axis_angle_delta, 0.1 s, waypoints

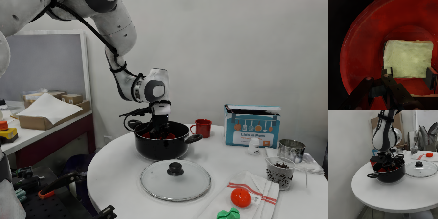R 631 166 25, -1 -2 -100, 98 18 -1, 47. Camera 13 -484 440, 68 69 -26, 71 -70 0

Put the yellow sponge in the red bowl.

position: 0.3 0.1 -0.1; rotation: 0.82 -0.52 0.23 1.2; gripper: 7.2
